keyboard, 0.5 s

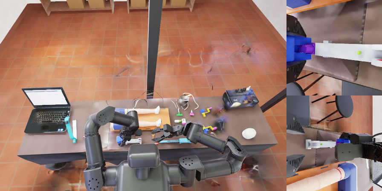R 76 1203 380, -76 65 -4, -5 0 100, 46. L -192 1287 368, -44 90 -5, 9 -1 -100, 52. Camera 1339, 0 84 54, 100 0 0

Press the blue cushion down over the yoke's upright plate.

L> d1 f5 x11
